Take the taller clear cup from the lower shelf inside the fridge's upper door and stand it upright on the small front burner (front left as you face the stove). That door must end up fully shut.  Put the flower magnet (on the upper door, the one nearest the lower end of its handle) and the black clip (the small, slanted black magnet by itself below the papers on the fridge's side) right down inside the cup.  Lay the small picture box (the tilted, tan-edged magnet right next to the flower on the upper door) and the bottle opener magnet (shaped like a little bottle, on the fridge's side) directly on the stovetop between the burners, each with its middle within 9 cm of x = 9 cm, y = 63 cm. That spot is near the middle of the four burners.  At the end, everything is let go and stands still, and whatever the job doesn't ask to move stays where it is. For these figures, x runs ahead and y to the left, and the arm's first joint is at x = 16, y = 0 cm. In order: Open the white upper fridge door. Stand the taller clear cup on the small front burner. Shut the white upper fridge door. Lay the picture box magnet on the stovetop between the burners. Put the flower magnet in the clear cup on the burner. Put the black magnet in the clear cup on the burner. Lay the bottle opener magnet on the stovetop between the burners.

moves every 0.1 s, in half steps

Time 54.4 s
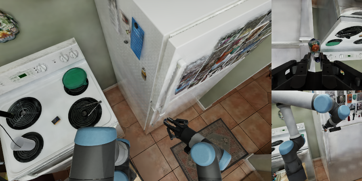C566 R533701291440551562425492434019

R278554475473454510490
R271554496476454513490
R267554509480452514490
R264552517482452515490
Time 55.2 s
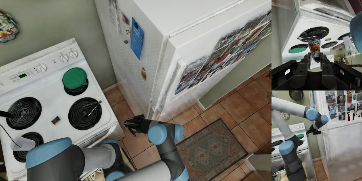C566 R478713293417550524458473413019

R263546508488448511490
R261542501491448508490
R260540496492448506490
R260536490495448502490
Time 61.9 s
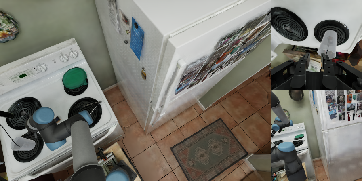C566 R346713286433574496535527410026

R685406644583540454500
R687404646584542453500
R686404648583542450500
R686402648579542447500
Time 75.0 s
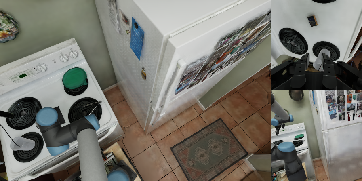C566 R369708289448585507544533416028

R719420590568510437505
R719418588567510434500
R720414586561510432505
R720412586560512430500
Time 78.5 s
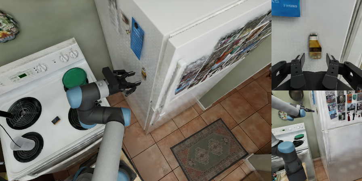C566 R497657335581534548551500414048

R552528535
R548526531
R535520522
R523514514
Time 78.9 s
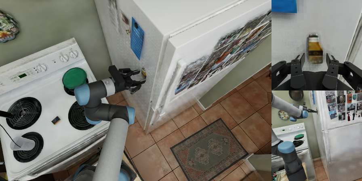C566 R502660338581534548551500414048

R512508508
R506506506
R503504503
hold
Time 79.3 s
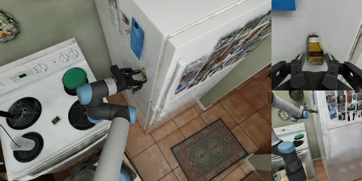C566 R504661339581534548551499414048

hold
hold
hold
R498498499500500500460
R496498499500500500460
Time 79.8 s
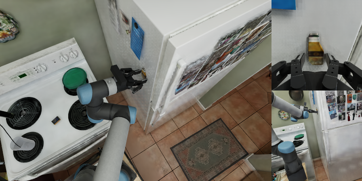C566 R504661339581534548551499414048

R496498499500500500460
R497498497
R482500492501498503466
R465502486501496504469
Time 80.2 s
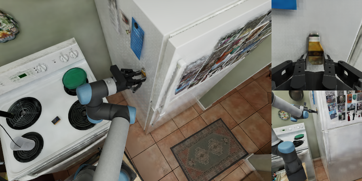C566 R503661339581534548551499414031

R422518475498488512469
R383536466495482520469
R341560465492472529490
R314580464489464538490
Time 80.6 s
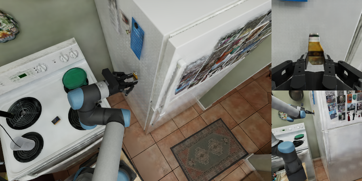C566 R490664336575540553557502418031

R295598468484460545490
R286608469481458550490
R280616469475460555490
R278620469472462556490
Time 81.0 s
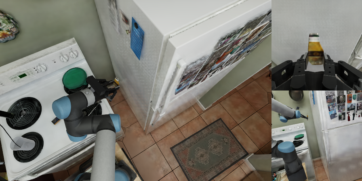C566 R465676333555558561569509428031

R277620466468466557490
R278618464465468558490
R278614464464472557490
R276612462461474559490
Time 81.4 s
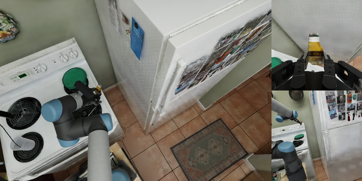C566 R438690330530576557576518437031

R275610459457478557490
R275608459455480557490
R274606457452482555490
R275604455450484555490
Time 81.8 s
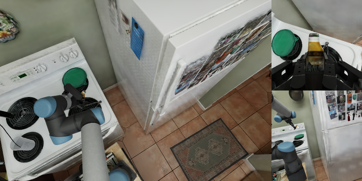C566 R411703325506590544576525440031

R273602454448486554490
R273600452446486551490
R275602455444490546490
R276604457441490543490
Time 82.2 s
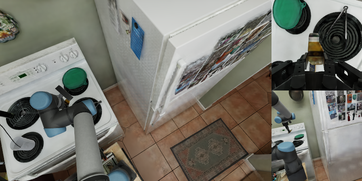C566 R384715320483596523574527439031

R282614464442494535490
R287622467440496528490
R299640476441500518490
R310654481444502508490
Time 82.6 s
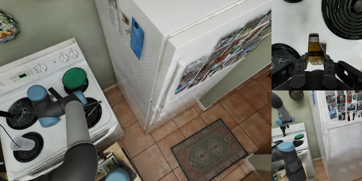C566 R358729316471596499572521434031

R334670490448504499490
R355680497453506490490
R394670500464506488490
R425654502475506487490
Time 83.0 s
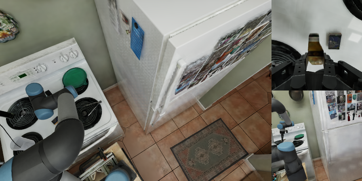C566 R340749316473594481571506430031

R455622502484504490490
R475592500491502495490
R487560500494500498490
R494536500
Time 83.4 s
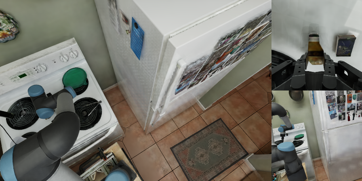C566 R336761316476594476570500429031

R496520501
R497512501
R498508499
R500506500
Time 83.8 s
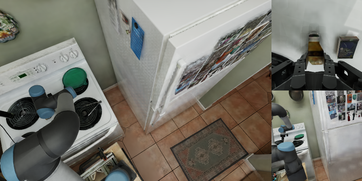C566 R336763316476594476570500429031

hold
hold
hold
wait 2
R502498501501502498519
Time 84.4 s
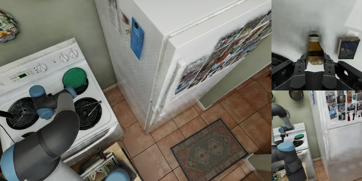C566 R336763316475594476571500429031

R502498501501502498519
R502498501501502498519
R501498498500500500519
R502486501500500500517
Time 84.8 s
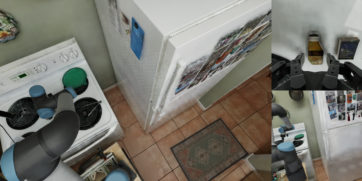C566 R336763316476594476570500429049

R503474503
R516440510500500500510
R528410518500500500510
R546382526500500500526
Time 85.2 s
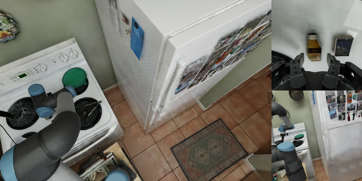C566 R338758316476594475570499429054

R561364531502500501526
R560376529502500501527
R555394525501500503526
R538424517501498503513
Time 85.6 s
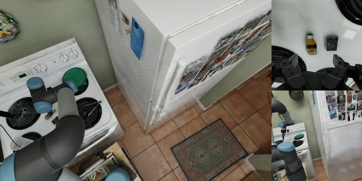C566 R345744319476594475570499428080

R525452513501498503508
R512470508
R504482508
R500488506
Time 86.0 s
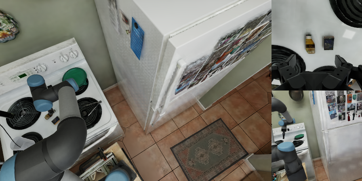C566 R347741320476594475570499429085

R498490506
R498492506
R499494504
R499496502
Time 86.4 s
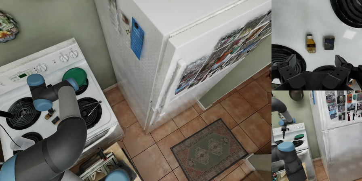C566 R347739321476594476571500429085

hold
hold
hold
hold
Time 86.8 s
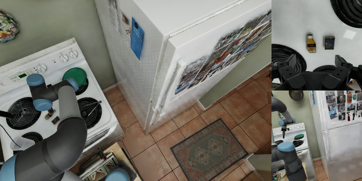C566 R347739321475594476571500429085

hold
hold
hold
hold
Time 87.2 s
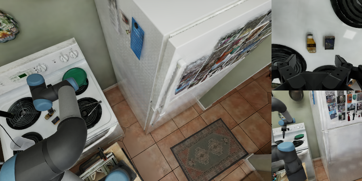C566 R347739321475594476571500429085

hold
hold
hold
hold
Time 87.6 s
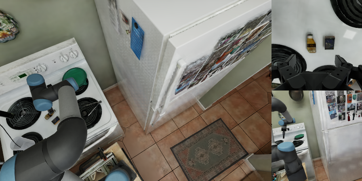C566 R347739321475594476571500429085

done
